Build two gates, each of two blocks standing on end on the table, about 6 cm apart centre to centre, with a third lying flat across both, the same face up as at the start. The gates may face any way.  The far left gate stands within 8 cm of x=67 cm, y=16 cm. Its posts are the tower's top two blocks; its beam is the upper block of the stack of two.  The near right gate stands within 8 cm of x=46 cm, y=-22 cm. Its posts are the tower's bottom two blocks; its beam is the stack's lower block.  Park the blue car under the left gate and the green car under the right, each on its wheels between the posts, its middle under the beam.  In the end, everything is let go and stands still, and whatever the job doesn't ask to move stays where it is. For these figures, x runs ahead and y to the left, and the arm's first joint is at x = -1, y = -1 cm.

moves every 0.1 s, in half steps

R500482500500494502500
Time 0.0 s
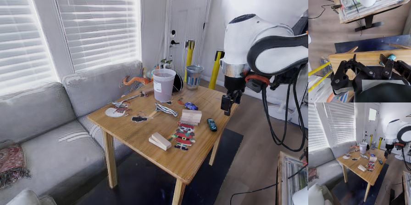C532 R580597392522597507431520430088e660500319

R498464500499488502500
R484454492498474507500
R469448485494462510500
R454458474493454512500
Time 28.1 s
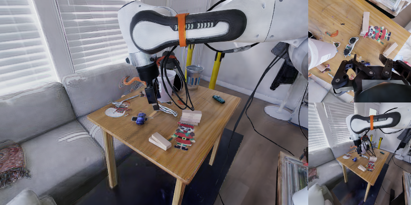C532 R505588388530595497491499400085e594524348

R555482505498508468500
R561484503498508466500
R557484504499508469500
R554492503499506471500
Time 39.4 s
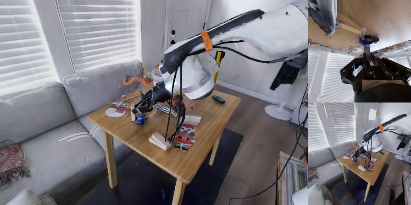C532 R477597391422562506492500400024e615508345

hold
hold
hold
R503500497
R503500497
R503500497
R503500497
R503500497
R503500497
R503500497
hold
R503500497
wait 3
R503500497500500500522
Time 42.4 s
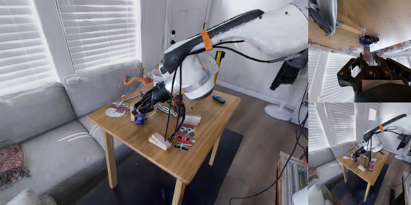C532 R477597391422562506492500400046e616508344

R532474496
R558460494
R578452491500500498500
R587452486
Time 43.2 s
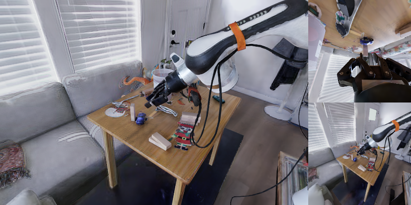C532 R491588391428569507492502400046e629502337

R540504494493502465500
R543502498491504457500
R547500499492504451500
R546494503491506447500
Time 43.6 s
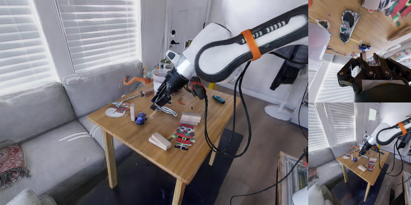C532 R498589389445583506492502400046e633501336

R543488506491506447500
R537488507493506446500
R531488509493506446500
R525492510493506446500
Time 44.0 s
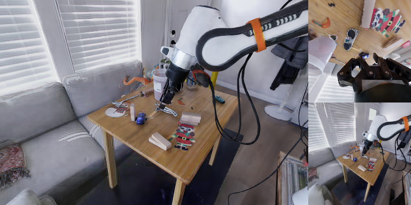C532 R507588388470595504490502400046e633501337

R519498512491504447500
R515502509490504445500
R510504506490504445500
R507504502490504445500
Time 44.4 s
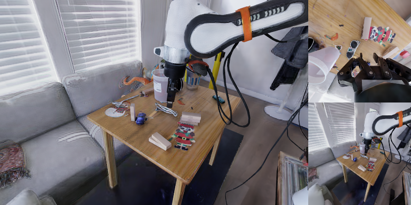C532 R515588389498600502488502401046e626504341

R504504501490504445500
R506504500488502445500
R504504501488502445500
R504506501488504445500
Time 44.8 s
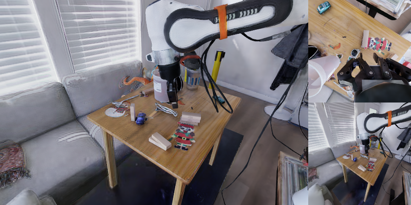C532 R521588388527596498488502401046e614510347

R504508501488504445500
R504510501488504445500
R502514501489504447500
R499516502490504451500
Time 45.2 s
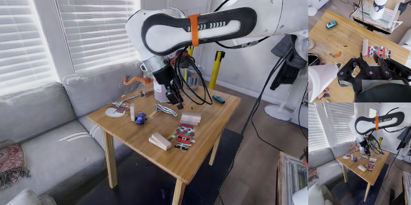C532 R526588388553585494487502401046e600521352

R492516502491504463500
R488518501491504473500
R487516499493502481500
R492514500494502485500
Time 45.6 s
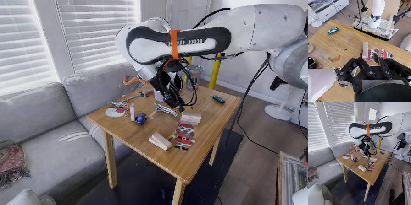C532 R528591388565575492485502401046e590532355

R496512499494502485500
R498512499493502487500
R495512497494500491500
R491510498495500495500
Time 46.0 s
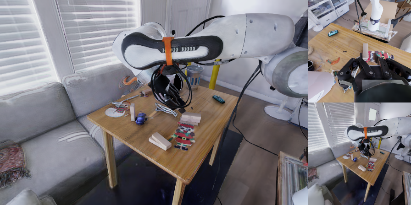C532 R529592387570571490484502401046e586537356

R489506499
R489502499
R490502500
R490502500
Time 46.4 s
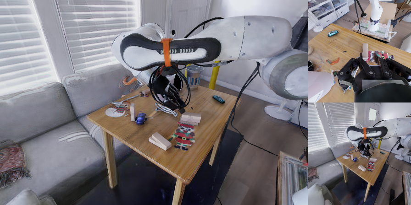C532 R529592387571570490484502401046e585539356

R490504500
R490504502
R492500502
R496496501
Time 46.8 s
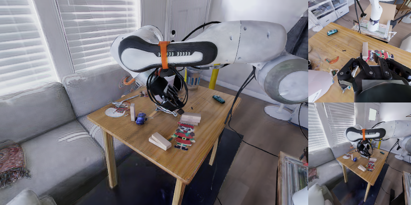C532 R528593387571570489485500401046e584542356

R498494500
R500494500
R502496500
hold
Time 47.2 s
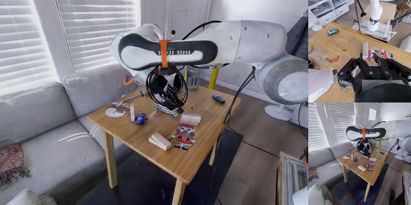C532 R527592388570570489485500401046e584542356

hold
hold
hold
hold
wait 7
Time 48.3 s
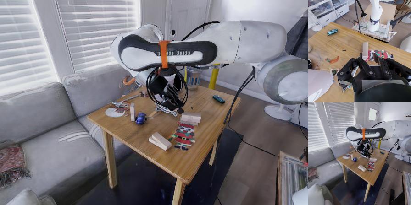C532 R528593387571570489485500401046e584542356

hold
hold
hold
hold
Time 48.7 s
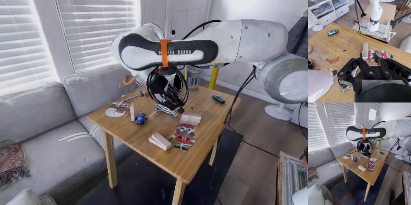C532 R528592387571570489485500401046e584542356

hold
R498504500
R498504500
R498504500
R498502500
hold
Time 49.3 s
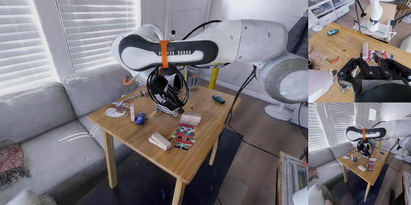C532 R528593387570570489485500401046e584541356

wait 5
R511508501500504500500
R519516503500508500500
R521514503500508500500
R525516502500508498500
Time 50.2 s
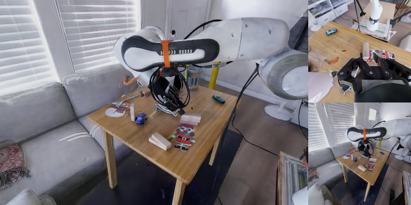C532 R529595388570571487483499402046e586539357

R526514498500508498500
R521512493
R518512491
R518512491
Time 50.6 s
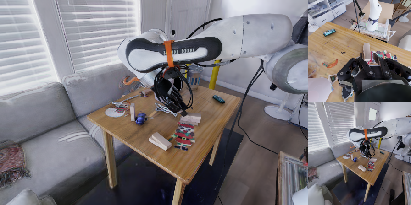C532 R532597388570570485480499402046e589535358

R518512491
R515508492
R515508494
R513508495
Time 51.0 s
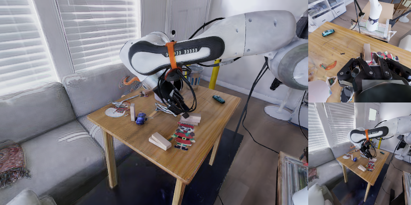C532 R534599388570570485480499402046e590533357

R509506496
R507502494
R503500495
R501498496
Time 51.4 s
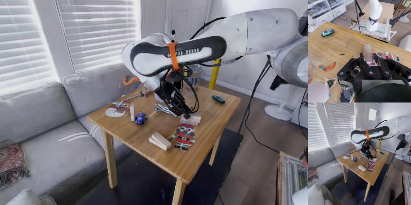C532 R535599387570570485480499402046e592531357

hold
hold
hold
hold
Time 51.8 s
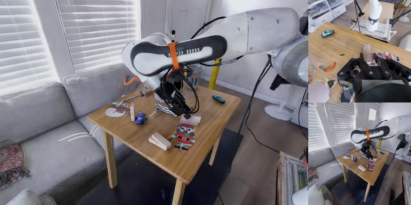C532 R535599387570570485480500402046e592531357

hold
hold
hold
hold
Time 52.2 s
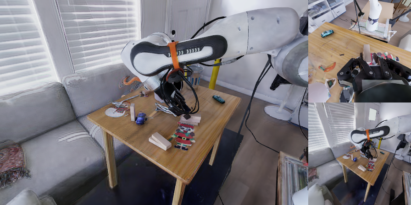C532 R535599387570570485480500402046e592531357

hold
hold
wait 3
R498500500502500500460
R498500500502500500460
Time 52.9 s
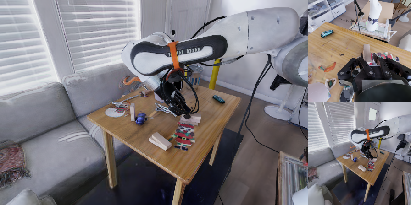C532 R535599387570570485479500402039e592531357

R500500500500500500460
R500500502500498500466
R500500502500498500476
R500500502500498500476
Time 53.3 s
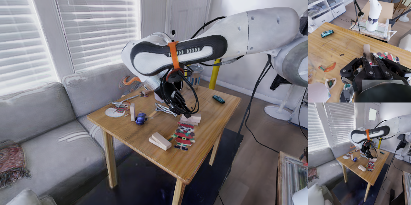C532 R535599387570570485479500402024e592531357

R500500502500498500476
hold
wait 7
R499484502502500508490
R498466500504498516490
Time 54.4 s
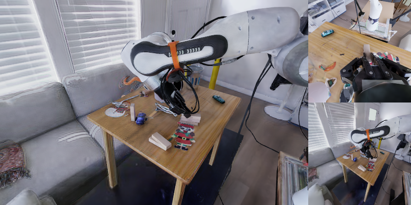C532 R534599387569571486480500402024e593530356

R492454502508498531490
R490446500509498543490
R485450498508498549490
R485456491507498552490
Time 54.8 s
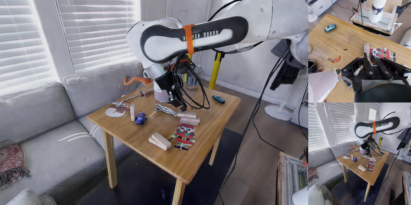C532 R529592389553585493483502401013e601520353

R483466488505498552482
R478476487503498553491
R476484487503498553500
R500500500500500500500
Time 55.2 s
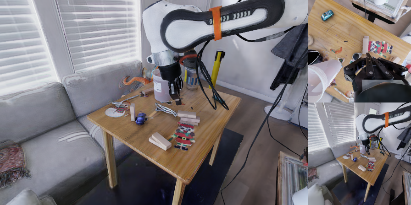C532 R524588390529596498485502401000e613510348

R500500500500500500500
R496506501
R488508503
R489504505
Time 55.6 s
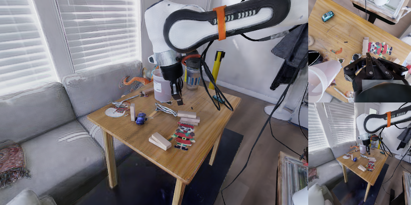C532 R525588389530595499486503401000e615509347

R489502505
R489502505
R485482506497502497540
R483462506497504497540
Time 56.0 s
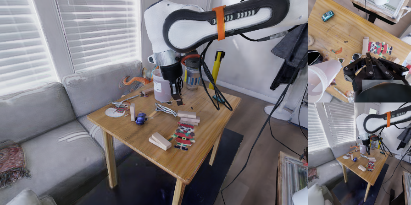C532 R524587389530595499486503401007e614510348

R479468507495506479540
R478480510491508465534
R472510511489510457525
R466536511490512459517
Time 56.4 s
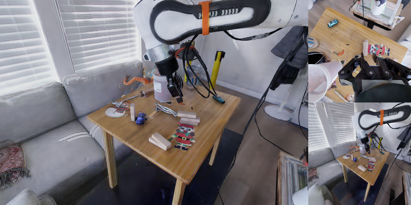C532 R524583390543590495485501401042e605517352

R466546511491512463507
R471538507493510471500
R478524503495508479500
R485512500499506486500
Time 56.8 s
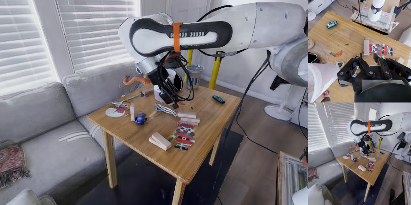C532 R522591392556582489482499402046e591532358

R493504498499506488500
R500502494501506489500
R502504493501506489500
R504506493501504489500
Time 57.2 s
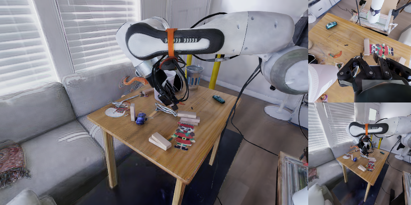C532 R522592392559580487481498402046e588537359

R502502493502504491500
R500498494502504493500
R499496494503504495500
R499494494
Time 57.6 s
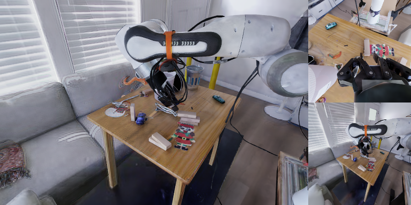C532 R523593392560579487481498402046e587539359

R499492494
R499492494
R497494495
R497498495
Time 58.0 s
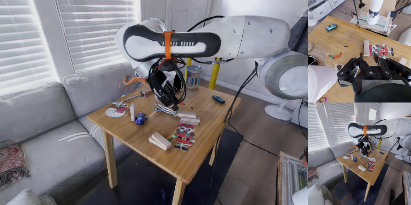C532 R523592391561578487480500402046e586540358

hold
hold
hold
hold
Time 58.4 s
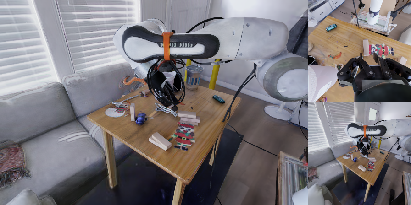C532 R522593391562578487479501402046e585541358

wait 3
R510510498
R517520496
R517520496
R521522493
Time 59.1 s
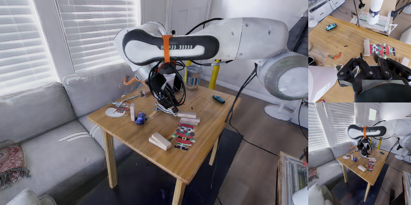C532 R523595392562577487479501402046e586540358

R522520490
R524516490
R524516490
R524514490
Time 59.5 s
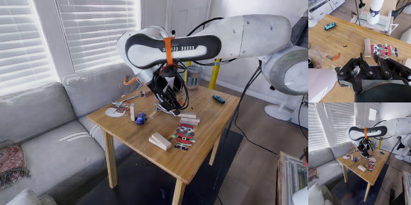C532 R525598391562577487479501402046e588537358

R524514488
R522514488
R522514488
R517510487
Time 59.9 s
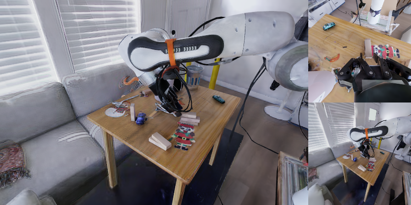C532 R527600391563577487479501402046e590534358

R514506488
R510502489
R508502492
R508502492
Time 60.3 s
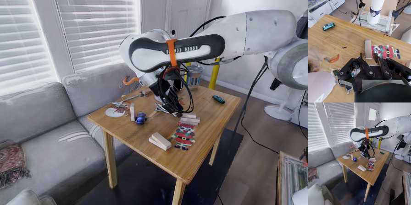C532 R527600391562577487479501402046e591533358

R506502492
R508502492
R510502491
R509506494
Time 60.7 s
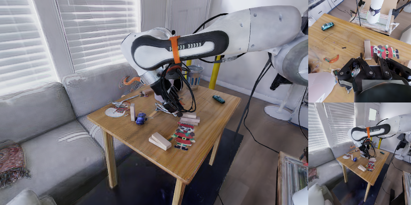C532 R528599390561578487479500402046e592531358

R505508497
R502506500
R500504500
hold
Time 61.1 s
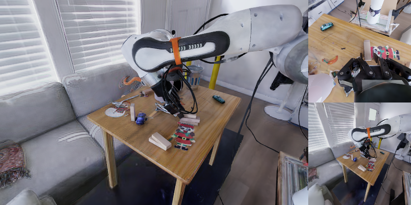C532 R529600390561578487479500402046e593530357

R497500503
R497498503
R497498503
R497498503
R496498501
R496498501
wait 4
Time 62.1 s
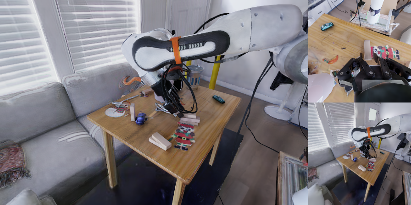C532 R528600390561578487479500402046e593530357

hold
hold
R500502500500502500460
R500502500500502500460
R500502500500502500460
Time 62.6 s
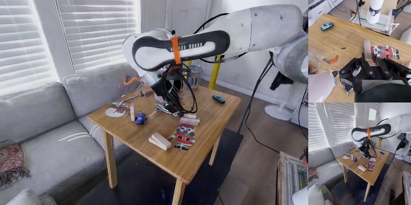C532 R528600390561578487479500402029e593530357

R500502500500500500466
R500502500500500500475
R500502500500500500476
R500502500500500500476
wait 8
R498484500502500508490
R498466500502500516490
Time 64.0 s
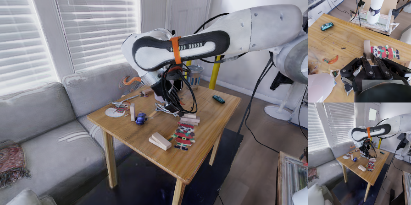C532 R528600390560579487479500402024e594529357

R492454500506498532490
R496442499509496543490
R499438496510494549490
R506438492511492553490
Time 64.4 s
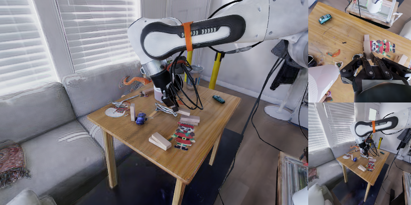C532 R521594391542590490478499402024e601521355

R508444490511490553490
R508454490511490553490
R505462488511490553490
R503468489511490553490
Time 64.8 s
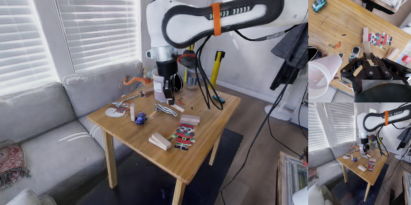C532 R516587391515599495480498402024e615509348

R500474490511488553490
R498476490511488551490
R496480491513488550490
R494482491513490552490
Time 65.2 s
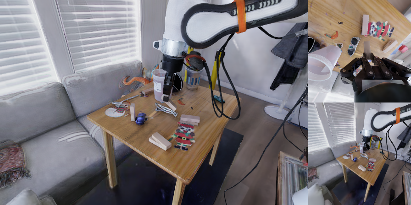C532 R509583391487599499483497402024e626503342

R490488492513490552490
R490492492513490552490
R490498494513490552490
R489502497513490552490
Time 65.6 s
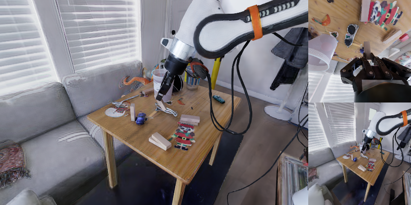C532 R502581390459591502485495401024e633501337

R491508498515490550490
R491512496514490548490
R494516493515490544490
R499516494514492540490
